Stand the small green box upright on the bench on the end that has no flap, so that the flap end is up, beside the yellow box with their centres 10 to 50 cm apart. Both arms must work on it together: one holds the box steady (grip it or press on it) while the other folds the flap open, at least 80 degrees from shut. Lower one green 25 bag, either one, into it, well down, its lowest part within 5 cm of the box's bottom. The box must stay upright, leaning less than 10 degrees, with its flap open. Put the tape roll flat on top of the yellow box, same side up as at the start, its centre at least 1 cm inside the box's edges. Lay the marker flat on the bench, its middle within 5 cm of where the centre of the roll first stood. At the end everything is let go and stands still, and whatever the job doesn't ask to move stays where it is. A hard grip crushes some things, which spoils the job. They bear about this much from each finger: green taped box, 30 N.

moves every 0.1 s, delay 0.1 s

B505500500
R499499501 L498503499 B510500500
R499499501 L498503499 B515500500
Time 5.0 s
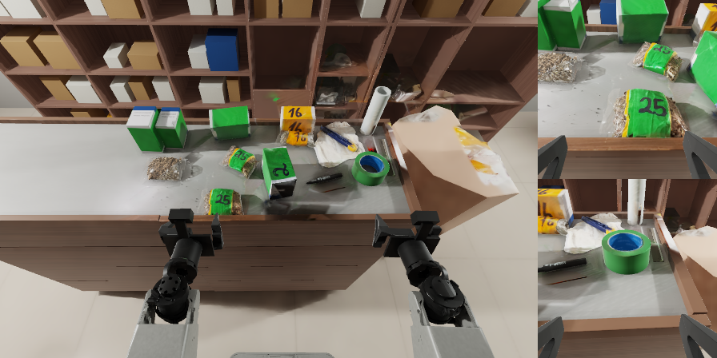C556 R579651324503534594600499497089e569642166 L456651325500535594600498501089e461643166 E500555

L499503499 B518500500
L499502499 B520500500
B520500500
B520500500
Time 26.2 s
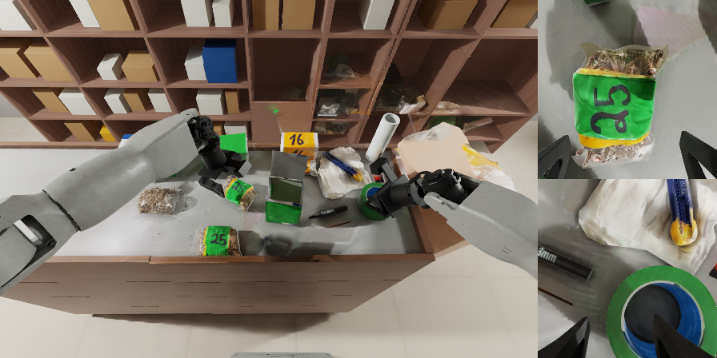C556 R571664343469587539577500564049e651605234 L469668357527595485453499412084e396599277 E500555

L514510504502507503500
L512513500500504501500
L505513498
L499514498
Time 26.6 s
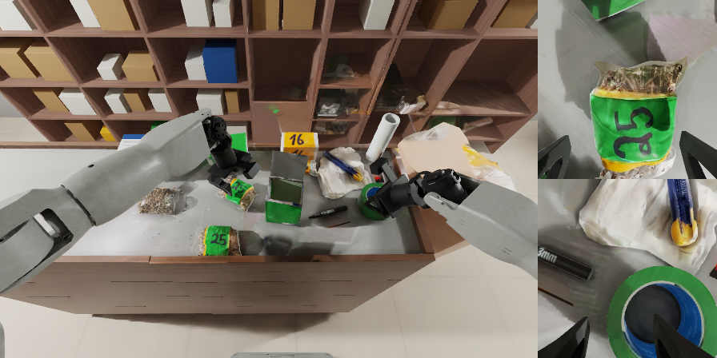C556 R571664343469587539577500564049e651605234 L475670359524596486446501416084e400600280 E500555

L500512497
L501507498
L502506498
L501506499
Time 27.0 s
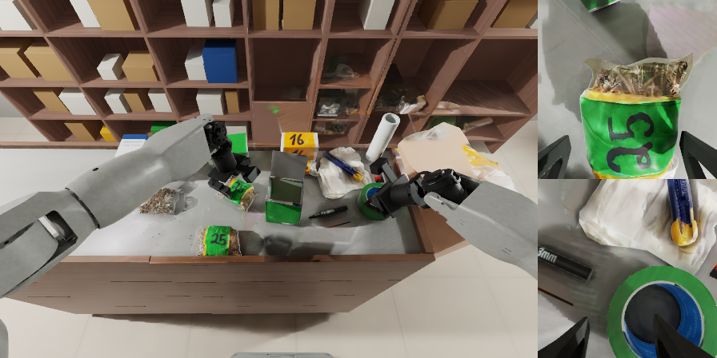C556 R571664343469587539577500564049e651605234 L474674359523596485447500415084e401601279 E500555

L500509498
L501510497
L501507497
L501504498500501500460
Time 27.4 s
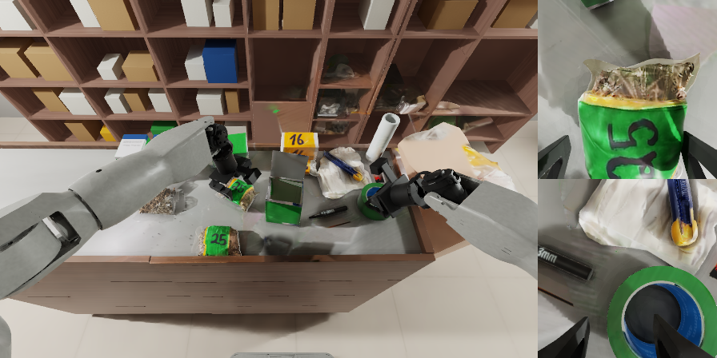C556 R571664343469587539577500564049e651605234 L475676359523596485447500415084e402602279 E500555

L501503498500501500460
L501503499500500500460
L500502499500500500460
L501502500500500500460
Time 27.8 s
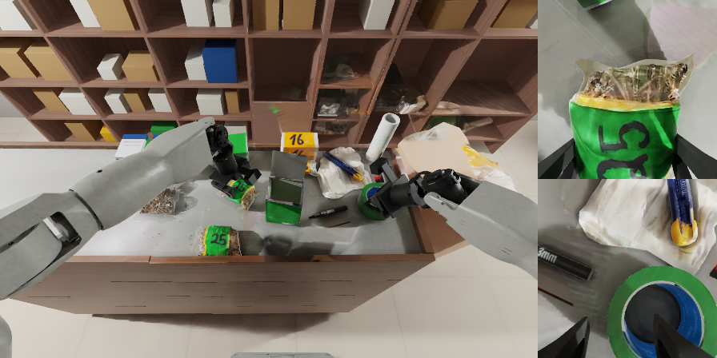C556 R571664343469587539577500564049e651605234 L475676358523596485446500416066e402602279 E500555

L501502499500500500460
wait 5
L500493499500496500490
L499485499500493500490
L496485499500484500490
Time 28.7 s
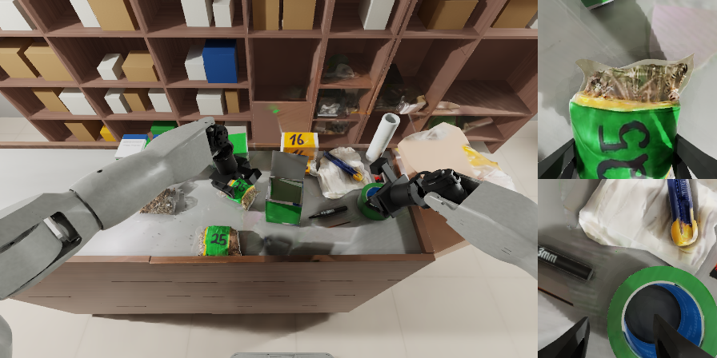C556 R571664343469587539577500564049e651605234 L475676359523596485447499415066e402602279 E500555

L495485498499479500490
L494488498499474500460
L494491497499473500460
L495494497500475499460
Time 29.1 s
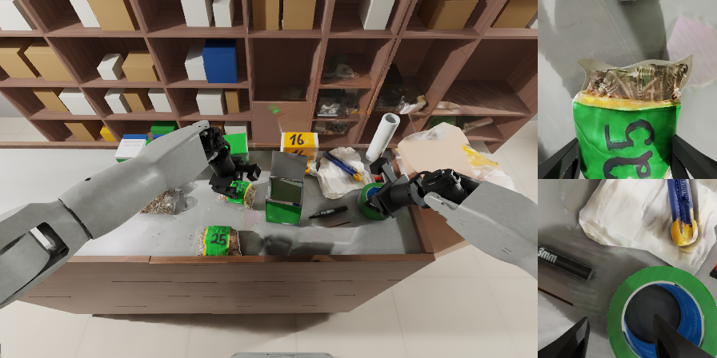C556 R571664343469587539577500564049e651605234 L473675358525597493478499402063e398604275 E500555

L495497496499477499460
L496502496499484499490
L498505497499491500490
L499506498499496500490
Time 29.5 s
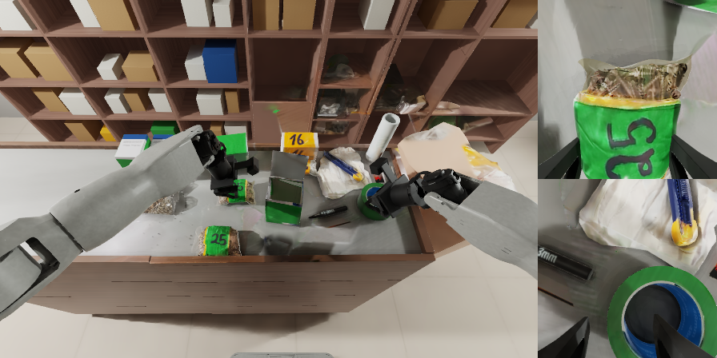C556 R571664343469587539577500564049e651605234 L472675358527596502505500400062e396606270 E500555

L499506498
L501504497499500500529
L501504497499500500529
L500504497499500500525e502504496
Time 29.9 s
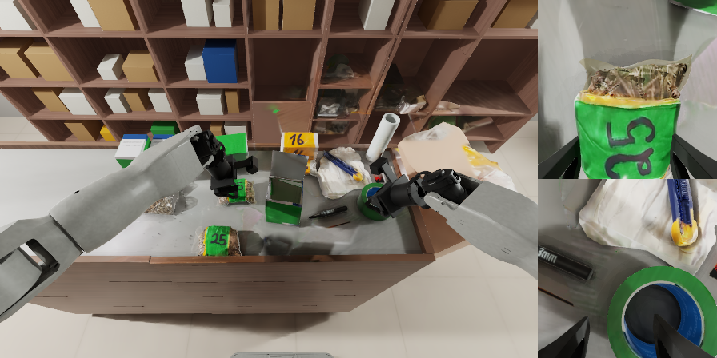C556 R571664343469587539577500564049e651605234 L472675358527596502508500400073e396607269 E500555

L500499496499500499506e501503496
L500496498
L499495500
L499494502
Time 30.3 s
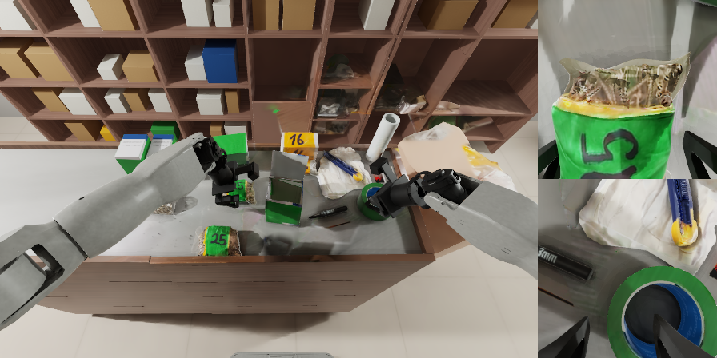C556 R571664343469587539577500564049e651605234 L472679356526596501508499400088e397609268 E500555

L498496501501500493500
L497498500501500486500
L493502498501499480500
L491507494501499477500
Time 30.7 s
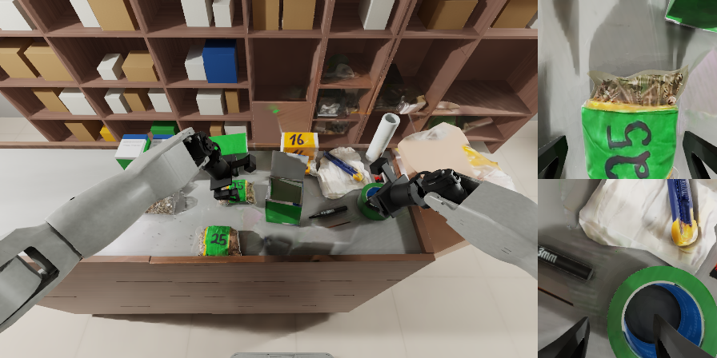C556 R571664343469587539577500564049e651605234 L474674359537593504507501400088e396609267 E500555

L491510492500499475500
L492510492500500474500
L494509495501499476500
L495507497501499478500
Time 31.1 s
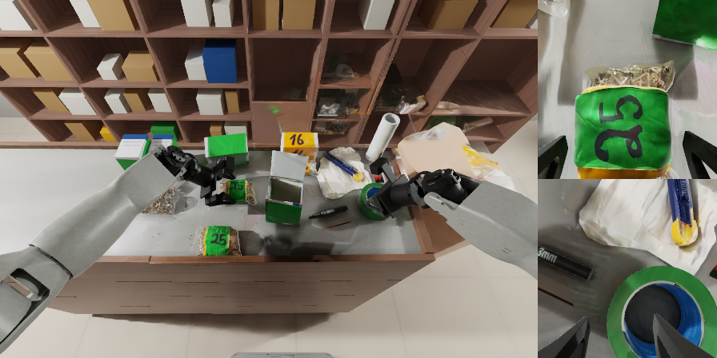C556 R571664343469587539577500564049e651605234 L471676358570571505506501400088e393615257 E500555

L500506496500500483500
L502505496500500487500
L503503497500500493460
L502501499500500497460
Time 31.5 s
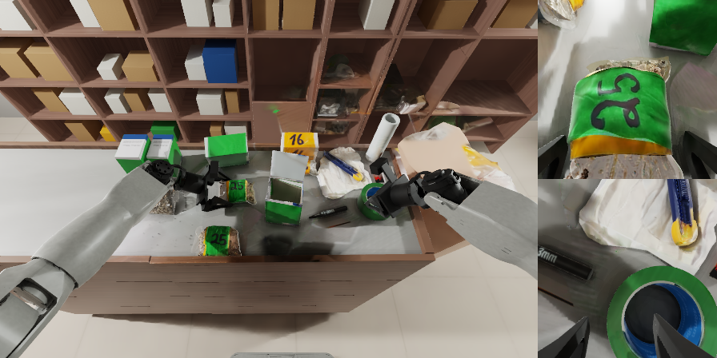C556 R571664343469587539577500564049e651605234 L470678357584554506507500400082e395619253 E500555

L502500498500500499460
L502499499500500500460
L501500498500500500460
L501499500500500500460
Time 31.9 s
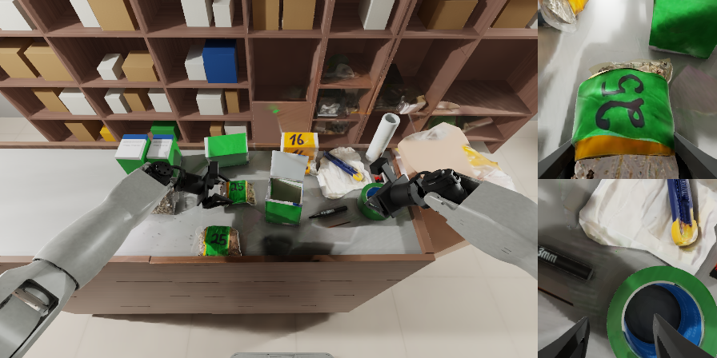C556 R571664343469587539577500564049e651605234 L470678357585553506507500400067e396619253 E500555

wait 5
L500486500502503502490
L500474499504505504490
L500459497508510506490
L499444500511512507490
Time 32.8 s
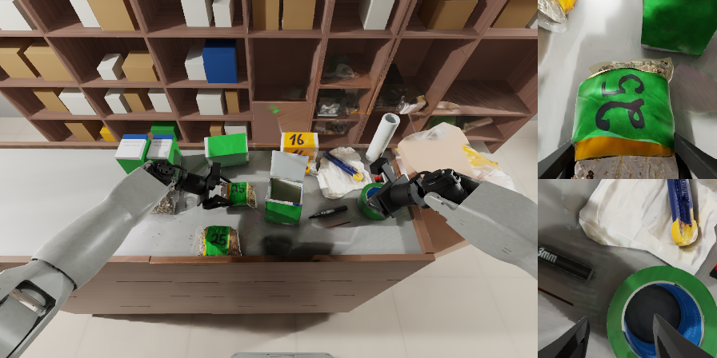C556 R571664343469587539577500564049e651605234 L471677355583556504504501400067e395619253 E500555

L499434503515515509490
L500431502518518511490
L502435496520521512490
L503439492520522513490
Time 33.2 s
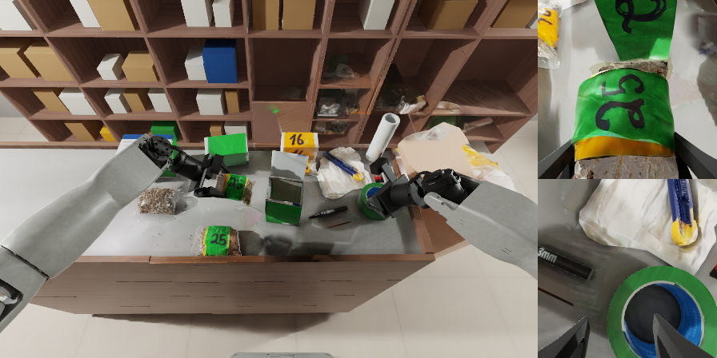C556 R571664343469587539577500564049e651605234 L470661352573568497482515403067e387610255 E500555

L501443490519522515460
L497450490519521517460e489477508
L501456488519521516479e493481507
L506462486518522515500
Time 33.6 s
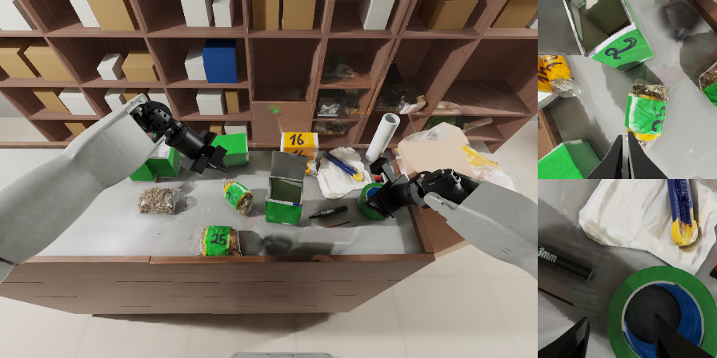C556 R571664343469587539577500564049e651605234 L471637349556583498446534423002e382599260 E500555

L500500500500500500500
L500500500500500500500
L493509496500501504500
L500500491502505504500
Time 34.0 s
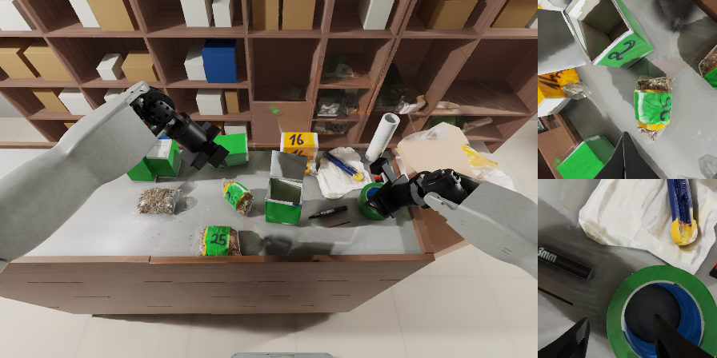C556 R571664343469587539577500564049e651605234 L472633347549587500436536432000e381597261 E500555

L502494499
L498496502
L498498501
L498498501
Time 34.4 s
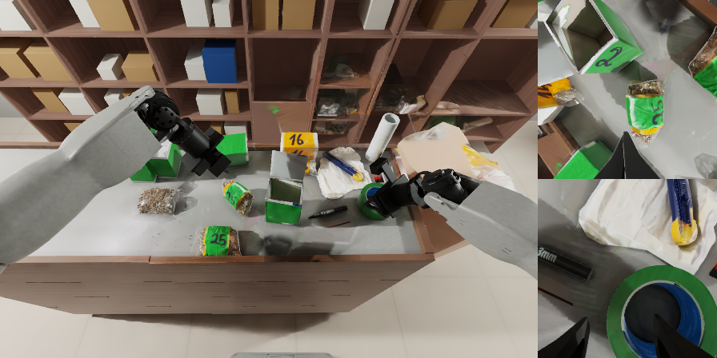C556 R571664343469587539577500564049e651605234 L473633345548588499433535434000e381597261 E500555

L498498501
L499508503496500502540
L500517506492499504540
L502524510489499505540
L506527508488500505540
L505528510488500506540
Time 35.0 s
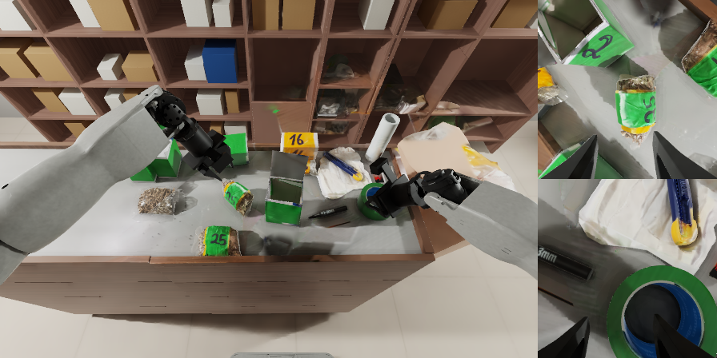C556 R571664343469587539577500564049e651605234 L471639348544590492433527431042e385599264 E500555

L504526511488499506533
L505526511488499506516e521496525
L505527509489499505505e520493525
L504528508493500504500
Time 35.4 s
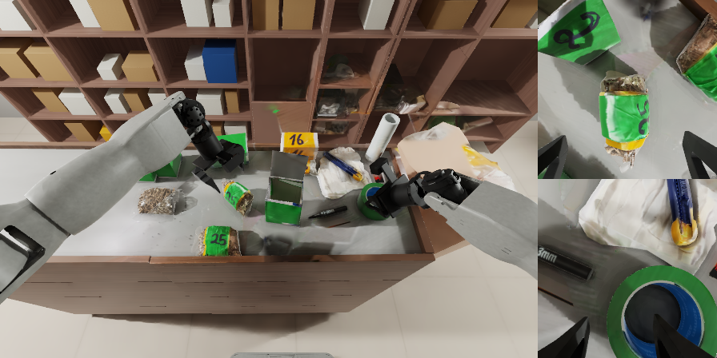C556 R571664343469587539577500564049e651605234 L472652351536590476431508428088e394602273 E500555

L504528506497500502500
L506534497
L507536494e505504500
L505531492e502501500
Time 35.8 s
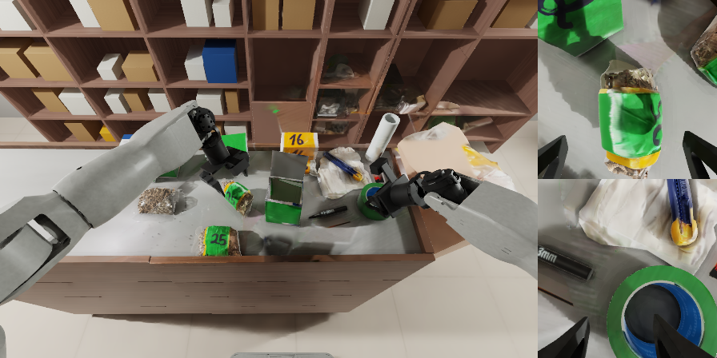C556 R571664343469587539577500564049e651605234 L474665353533590471432501427088e400603277 E500555

L501519496
L501505500500499499460
L502498503501499499460
L501498501500500500460
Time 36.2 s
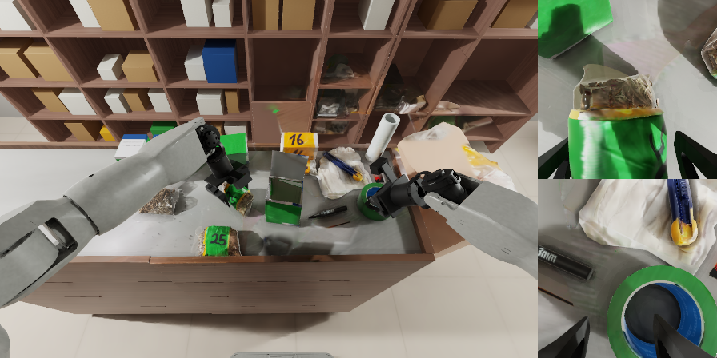C556 R571664343469587539577500564049e651605234 L475674350532590470431500427066e401604277 E500555

L500499499500500500460
L501499499500500500460
L500499499500500500460
L500499500500500500460
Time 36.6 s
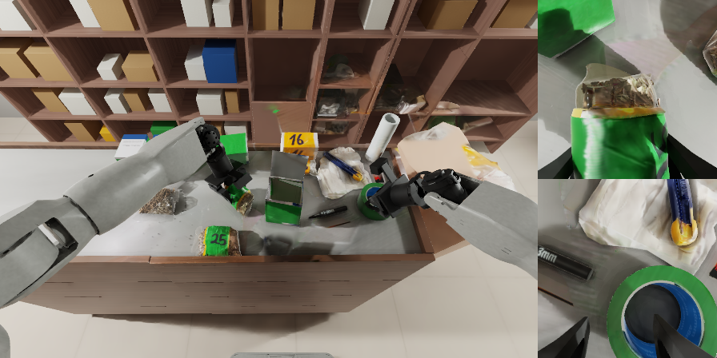C556 R571664343469587539577500564049e651605234 L475674350532590470432500427054e401604277 E500555

hold
hold
hold
hold
L500498500
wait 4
L500494499498497501490
L500489498497494502490
L499489494493488503490
L499488492489483504490
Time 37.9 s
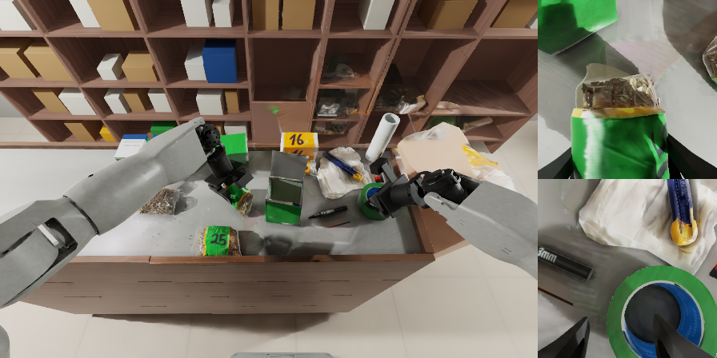C556 R571664343469587539577500564049e651605234 L474673350532590469435497424054e401604277 E500555

L499489492487479504490e494491501
L500490494487478504490e493490501
L499488496487477504490
L498489496487477504490
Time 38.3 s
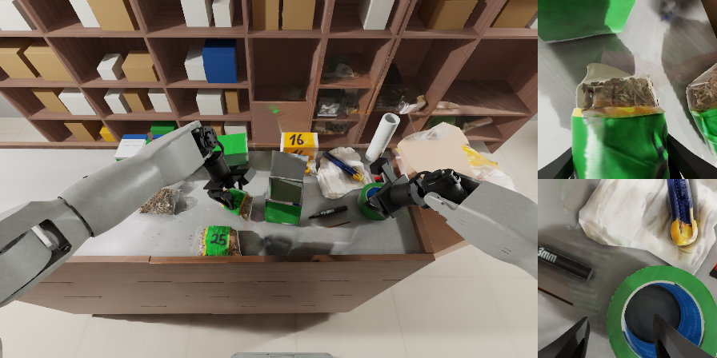C556 R571664343469587539577500564049e651605234 L474673345534586463459479411054e399603276 E500555

L499490493486478503490
L499492491486479504490
L500495492489484502490e493495497
L501496495492489500490e494494499
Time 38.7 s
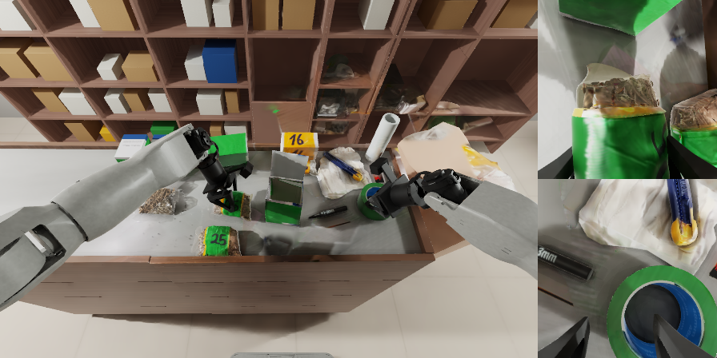C556 R571664343469587539577500564049e651605234 L473673342541582460494459409054e397604273 E500555

L501495499496493499490
L501496502498496499490
L501495502499498499517
L501495501499499499517
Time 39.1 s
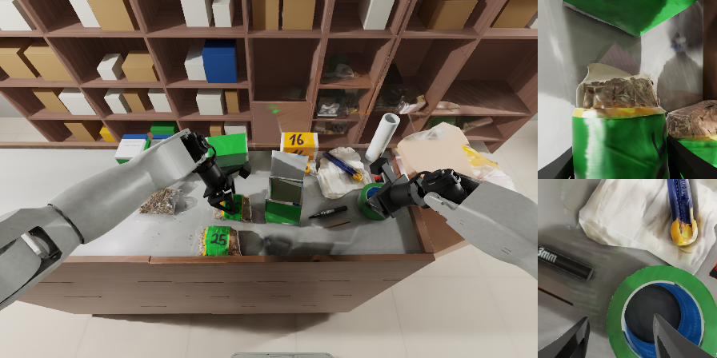C556 R571664343469587539577500564049e651605234 L473674341544580459502454411054e396603273 E500555

L501494501500500499515
L501495500
L501496499
L501496499
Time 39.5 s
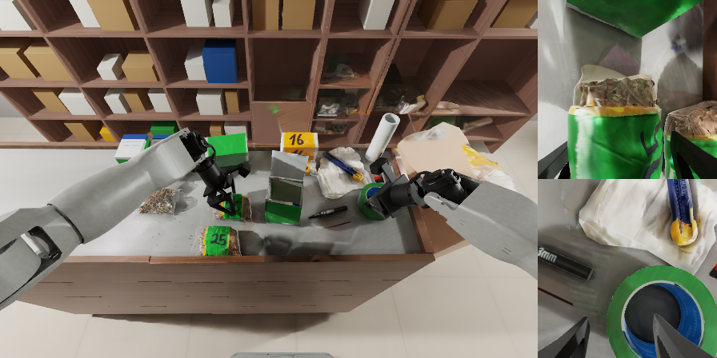C556 R571664343469587539577500564049e651605234 L473674341544580460502454411069e396603273 E500555

L501496499
L501495505
L500494511
L499492518
L501492522e509488518
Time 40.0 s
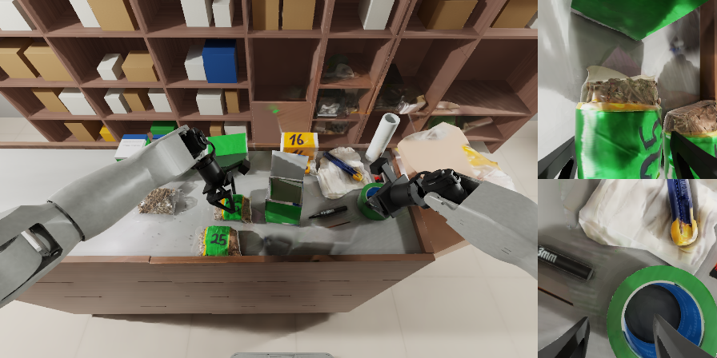C556 R571664343469587539577500564049e651605234 L473672342545580459502454411069e396603274 E500555

L500490520501500499506e505487515
L496488523504499498506
L487488515510497492510
L479493504514495486507
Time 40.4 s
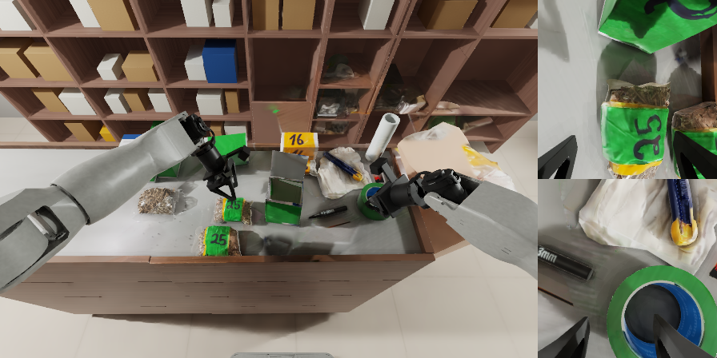C556 R571664343469587539577500564049e651605234 L473667350547579460500455411074e399599279 E500555

L469499490515494483509
L465505485516494482506
L473510483516494482506
L484510484515495483500
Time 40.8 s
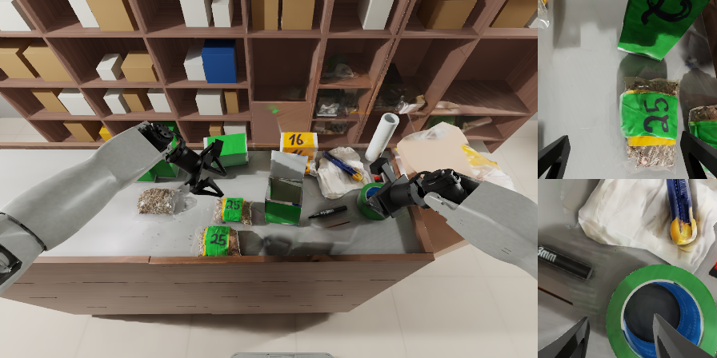C556 R571664343468587539577500564049e651605234 L464662353571569485499481402085e386600264 E500555

L492510487509497489500
L497509490508497490500
L500505496511496488500
L500503496508498492500
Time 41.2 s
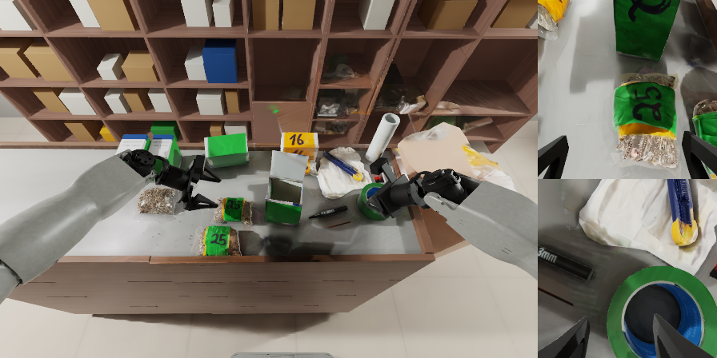C556 R571664343468587539577500564049e651605234 L463664349583555499501497400087e380603253 E500555

L496508494
L498505497
hold
hold
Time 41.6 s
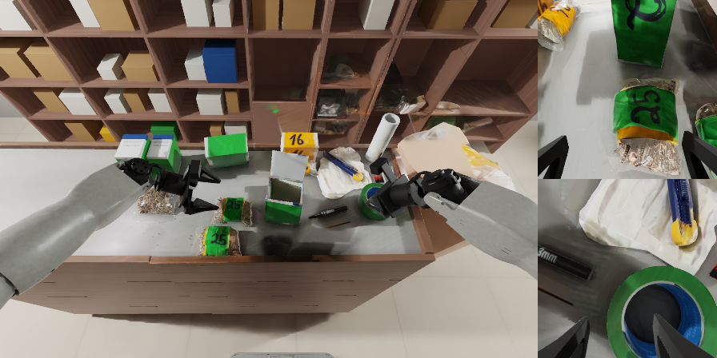C556 R571664343468587539577500564049e651605234 L462665348586551502502500400087e379604250 E500555

hold
L502506494499504500500
L505511488499508498500
L509515490500508498500
L511520492499505499500
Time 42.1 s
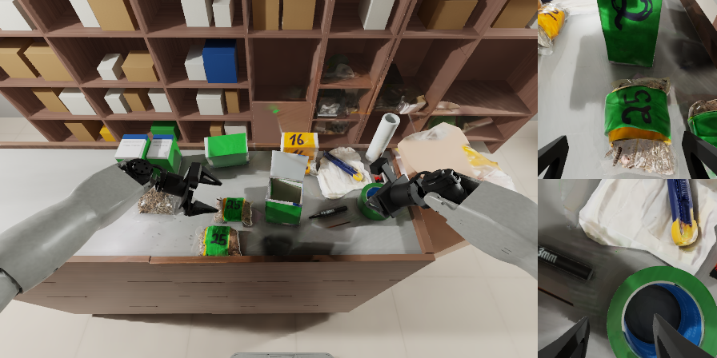C556 R571664343468587539577500564049e651605234 L463666345587550496495501400087e381605250 E500555

L510514494499503499500
L508511497
L506511499
L505512499
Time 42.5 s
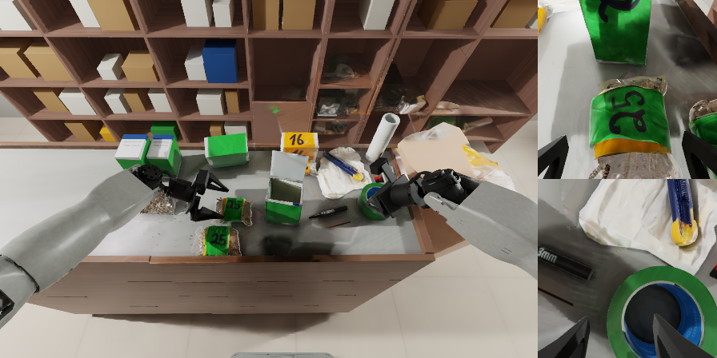C556 R571664343468587539577500564049e651605234 L467672344587548493491500400087e384608252 E500555

L505510499
L506509498
L503506499
L503506500
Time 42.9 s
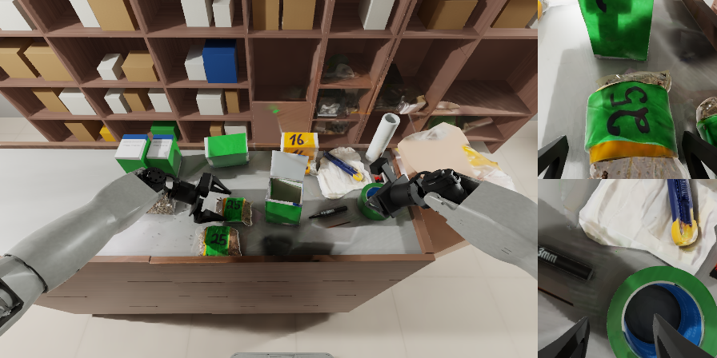C556 R571664343468587539577500564049e651605234 L468675344587548492491500400087e386610253 E500555

L503507500
L504508500
L503505499
L501503499500500500460
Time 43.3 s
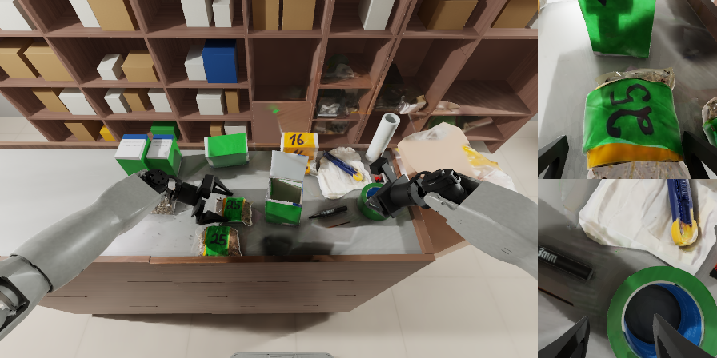C556 R571664343468587539577500564049e651605234 L469677344587549492491500400087e387611253 E500555

L500502499500500501460
L500501501500499501460
L499501501500499501460
L499501500500499500460
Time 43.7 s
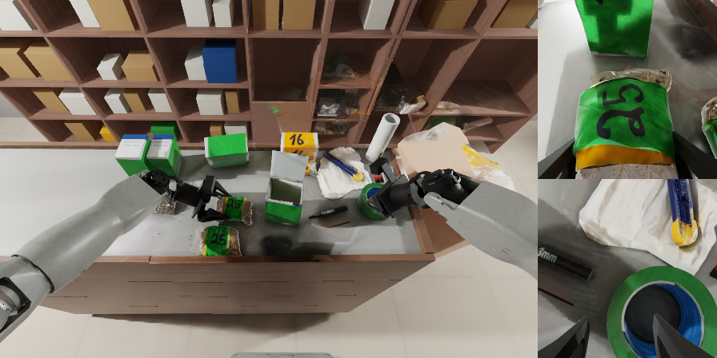C556 R571664343468587539577500564049e651605234 L470677343587548492491500400067e387611253 E500555

L499501501500499500460
hold
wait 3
L500500500500500500514
L500500500500500500509
